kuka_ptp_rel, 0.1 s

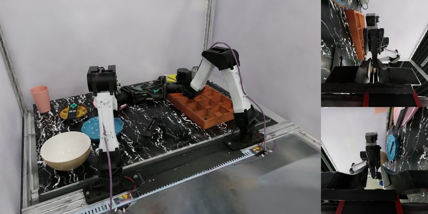R joints 21 118 51 66 -48 90, 372 -4 149, 37 93 -2, -2 -1 -100, 39. L joints -17 116 47 69 56 -91, 352 28 156, 28 -96 0, 0 0 100, 16. Camera -633 421 705, 78 -37 -51, -44 -90 0

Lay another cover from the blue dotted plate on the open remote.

R: PTP_REL {A1 0.02, A2 -0.02, A3 0.09, A4 -0.04, A5 0.00, A6 0.00}
R: GRIP(39.8)
L: GRIP(1.0)
